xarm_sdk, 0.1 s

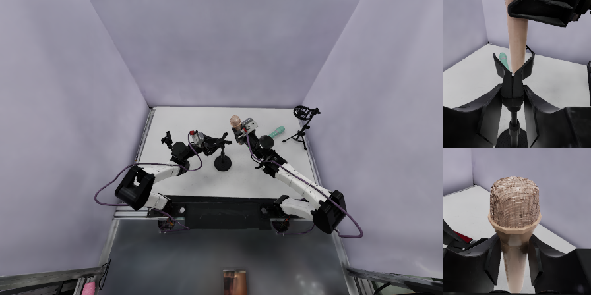R 321 -66 349, 81 58 10, 55 -81 20, 34. L 289 17 263, 37 -91 19, -93 -38 1, 25. Camera -168 -9 978, 51 2 -86, 1 -100 -1
right.set_servo_cartesian([321.3, -65.6, 348.7, 64.2, -76.8, 150.6])
right.set_gripper_position(314)
left.set_servo_cartesian([288.9, 17.4, 262.6, 3.9, -78.9, 108.2])
left.set_gripper_position(230)

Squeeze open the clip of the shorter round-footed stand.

right.set_servo_cartesian([321.2, -58.6, 346.1, 65.6, -77.1, 149.1])
right.set_gripper_position(0)
left.set_servo_cartesian([289.0, 17.3, 262.6, 3.9, -78.9, 108.2])
left.set_gripper_position(0)
